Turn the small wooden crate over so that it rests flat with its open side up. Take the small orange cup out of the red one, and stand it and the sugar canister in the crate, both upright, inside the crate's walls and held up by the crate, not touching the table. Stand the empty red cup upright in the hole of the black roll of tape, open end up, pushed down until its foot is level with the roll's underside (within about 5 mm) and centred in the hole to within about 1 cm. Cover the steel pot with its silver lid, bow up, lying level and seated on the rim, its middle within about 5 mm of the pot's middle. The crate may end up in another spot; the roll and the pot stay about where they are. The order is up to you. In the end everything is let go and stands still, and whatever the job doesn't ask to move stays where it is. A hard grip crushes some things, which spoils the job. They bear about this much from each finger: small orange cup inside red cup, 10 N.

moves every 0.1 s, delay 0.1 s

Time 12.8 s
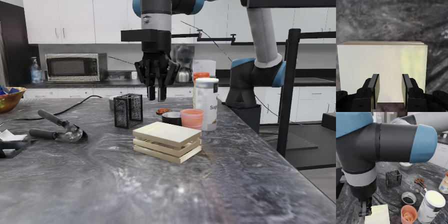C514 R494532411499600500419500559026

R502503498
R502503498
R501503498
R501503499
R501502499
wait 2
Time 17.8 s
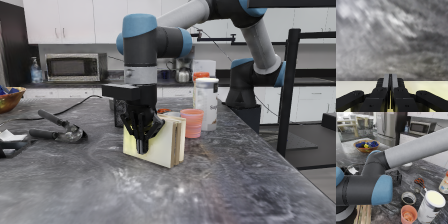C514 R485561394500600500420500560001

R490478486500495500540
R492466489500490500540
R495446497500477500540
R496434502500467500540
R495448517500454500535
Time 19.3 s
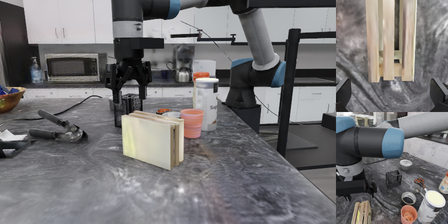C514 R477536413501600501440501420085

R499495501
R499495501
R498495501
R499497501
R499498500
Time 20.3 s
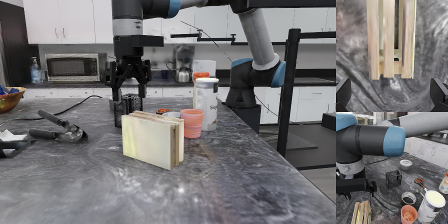C514 R476535413500600500440500420085

R500529499
R500529499
R501527500
R501525500
R501517500
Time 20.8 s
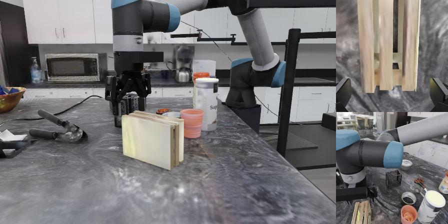C514 R476544413500600499440499420085

R501510500
R502506500
R502506500
R501504500
R501502500
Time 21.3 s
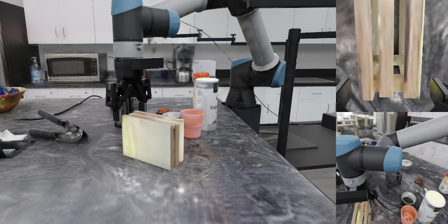C514 R476547413500600500440500420085

hold
hold
hold
R500500499500501500460
R500500499500501500460
R500500500500500500460
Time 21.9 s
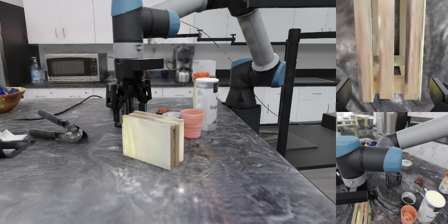C514 R476548413500600500440500420077

R500500500500500500460
R500499500500500500460
R500499500500500500460
R502493499502504499460
R504486498504509498490
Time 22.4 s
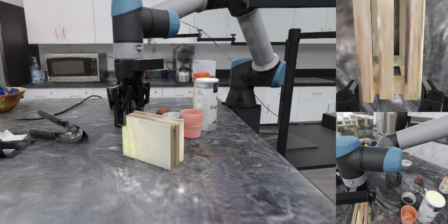C514 R476548413501600500440500420056

R508483495507519493490
R510485493510527490490
R513489491511536485490
R514492490511541483490
R514496490509544479490
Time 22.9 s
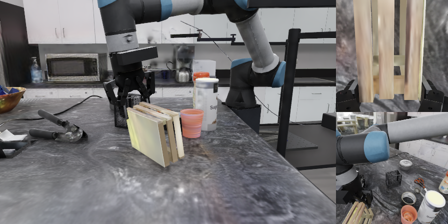C514 R481541410518598510416520450056

R513498490507546478490
R513501492503546476490
R513503493500547476490
R514506495496546477490
R516505496494545479490
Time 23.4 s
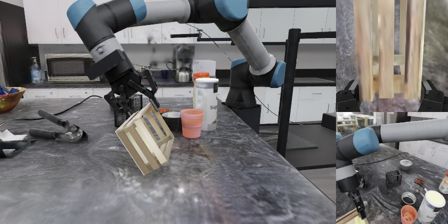C514 R488542406554583489418555516056

R517505496491540482490
R516505496490537484490
R514506496490531488490
R512507497491527491490
R508506497493518495490
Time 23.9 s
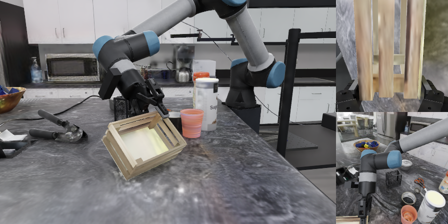C514 R497548403555563445456578545056

R505506498495513497490
R501501499497506499490
R499498501499503500490
R497496501
R497496501
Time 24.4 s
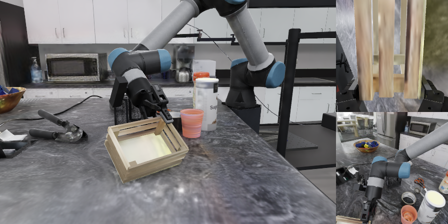C514 R499551403549558434466582547056

R497495501
R497496501
R498497500
hold
hold
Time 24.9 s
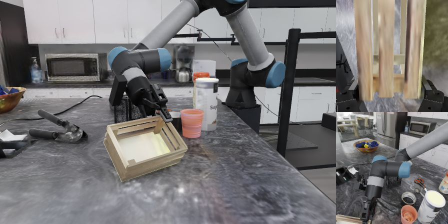C514 R499550403548558434466582547056

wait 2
R500502500500500500530
R500506500500500500530
R499511502500500500530
R498515504500500499523
R497518506500500499511
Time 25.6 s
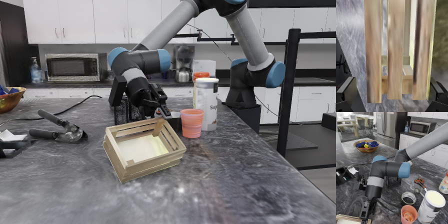C514 R498551403548558434466582546079

R497518506
R497517507
R497516507
R497513507
R497510507
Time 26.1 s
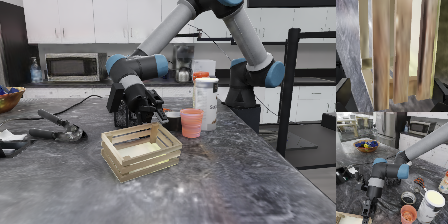C514 R496556405548557434466582546085

R497508508
R497509509
R495508511
R494507513
R492492516502500500500
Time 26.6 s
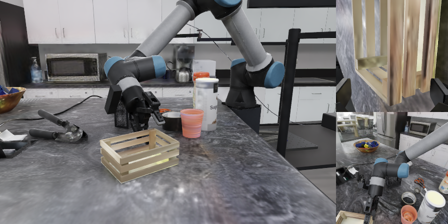C514 R494557409548557434466582546085

R490476517503499502500
R495456517515496512500
R501448515525494522500
R521460527531493527500
R537478540528493525500
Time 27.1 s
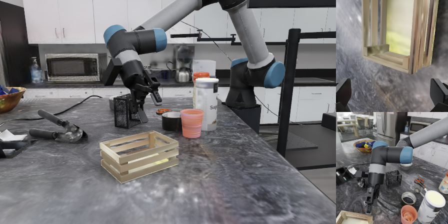C514 R492542417539578450450563560085

R550495550525494522500
R551498551523494520500
R550502549521495518500
R548502547520495517500
R537502536515497513500
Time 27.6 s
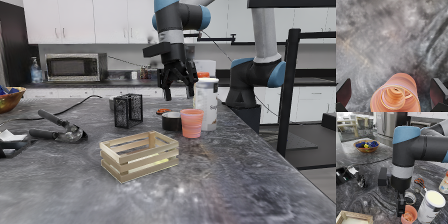C514 R512539439511599487430516570085

R527501526511497509500
R513501512505498504500
R507502505
R502502500
R502502500
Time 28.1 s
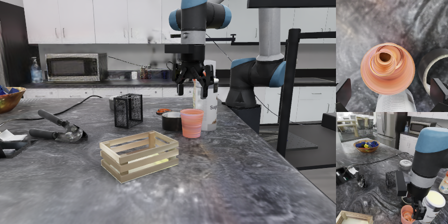C514 R520539447500600500427500569085

R502502500
R502503500
R502502500
R502502500
R501502500
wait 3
R500513499
R500526497
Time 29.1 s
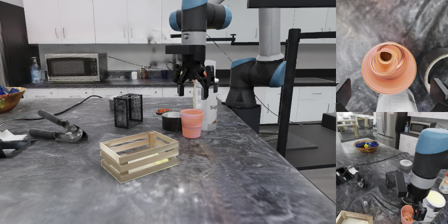C514 R521539447500600500427500568085

R500533497
R500530497
R500525499
R501522499
R501513500
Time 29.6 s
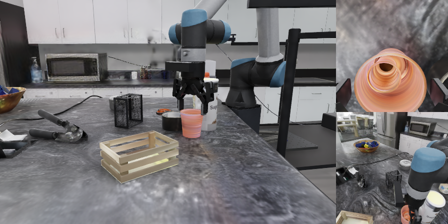C514 R521552446500600500427500568085

R501506500
hold
hold
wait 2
R500500500500500500460
R500500500500500500460
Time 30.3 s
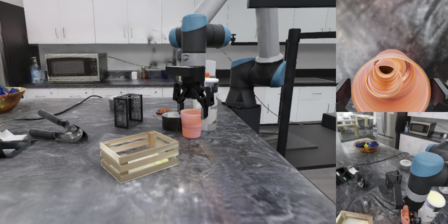C514 R521554446500600500427500568085

R500500500500500500460
R500500500500500500460
R500500500500500500460
R500500500500500500460
hold
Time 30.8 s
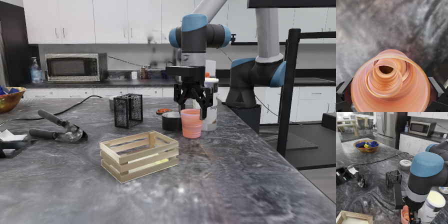C514 R521554446500600500427500568074

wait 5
R500484500
R500468500
R493451510
R487446520
R477462537
R472482547
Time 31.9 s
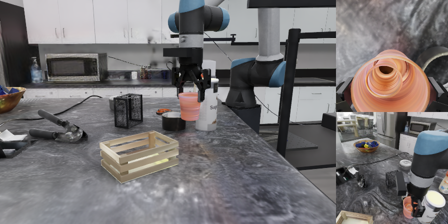C514 R519539451501600501427500568074

R474497543
R481497531
R490497514
R495497506
R498497501
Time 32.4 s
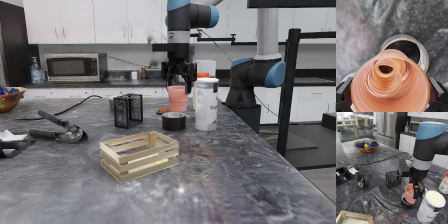C514 R510537465501600501427500568073

R498497501
R499497501
hold
hold
hold
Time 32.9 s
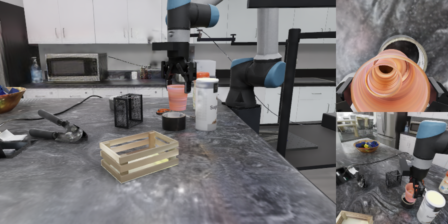C514 R510536465500600500427500568073

R494510505
R489519509
R490528509
R494529506
R499531503
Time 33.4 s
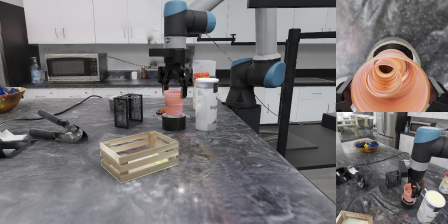C514 R507543468500600500427500568073

R500531502
R501524501
R501517500
R501511500
R501510501
